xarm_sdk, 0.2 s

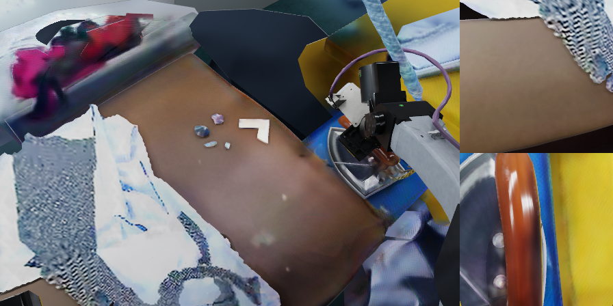R 457 -407 141, 45 -41 -79, 17 -83 53, 69. L 272 277 306, 47 -1 -88, 0 -100 1, 93. Camera 76 50 805, 53 -21 -82, -36 -93 0
right.set_servo_cartesian([457.2, -407.3, 141.3, 146.4, -17.7, 22.9])
right.set_gripper_position(628)
left.set_servo_cartesian([271.9, 276.8, 306.4, 179.3, -27.9, 0.3])
left.set_gripper_position(849)

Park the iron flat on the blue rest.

right.set_servo_cartesian([409.4, -362.1, 174.8, 149.5, -15.5, 19.5])
right.set_gripper_position(641)
left.set_servo_cartesian([271.8, 276.7, 306.5, 179.2, -27.9, 0.3])
left.set_gripper_position(850)
